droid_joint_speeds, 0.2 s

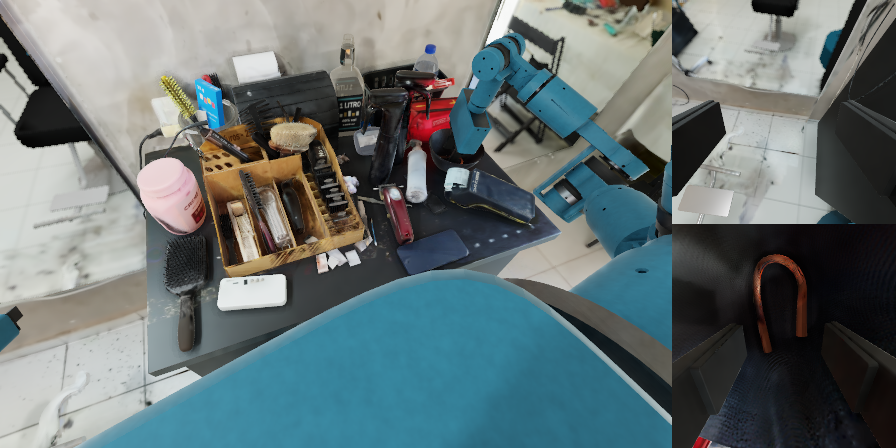R joints 144 -43 52 76 59 -99 -45, 484 -664 49, 12 1 -99, -86 51 -10, 50. L joints -111 -38 165 -123 18 68 -87, 544 420 43, 77 -1 -64, -1 -100 1, 72. Torso joints 416. Base. Head -30 54. Camera 53 -31 649, 50 -31 -81, -50 -87 2

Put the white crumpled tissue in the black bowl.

[0.00, 0.03, 0.01, 0.08, 0.03, -0.10, 0.02, 0.30, 0.00, 0.00, 0.00, 0.00, 0.00, 0.00, 0.00, 0.00, 0.000, 0.000, 0.000, 0.00, 0.00, 0.00]
